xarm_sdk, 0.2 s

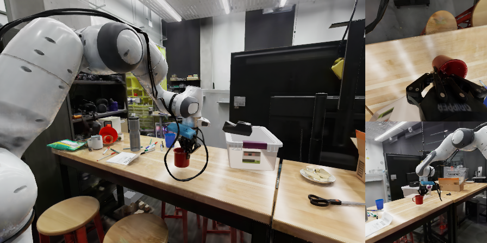R 688 15 104, 2 13 -99, 17 98 13, 8. Camera -52 -417 448, 83 52 -19, 52 -85 -1
arm.set_servo_cartesian([687.7, 15.0, 103.6, 172.5, -0.2, 170.0])
arm.set_gripper_position(80)

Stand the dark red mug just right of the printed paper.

arm.set_servo_cartesian([702.1, 56.0, 103.4, 172.5, -0.2, 169.9])
arm.set_gripper_position(1)
